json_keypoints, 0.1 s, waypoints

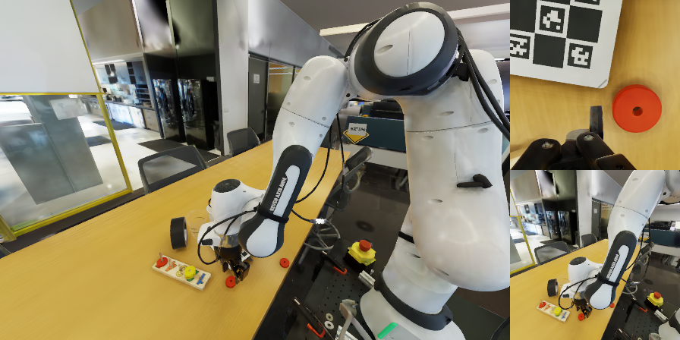R 409 213 40, -2 0 -100, -100 -5 2, 54. Camera 108 450 609, 60 -67 -43, -74 -68 3
{"arm": {"points": [411.0, 213.4, 159.9, 446.0, 215.2, 39.4, 372.4, 211.3, 40.5]}}

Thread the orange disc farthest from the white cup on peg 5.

{"arm": {"points": [409.7, 216.9, 139.6, 446.0, 217.6, 19.4, 371.9, 215.7, 19.8]}}
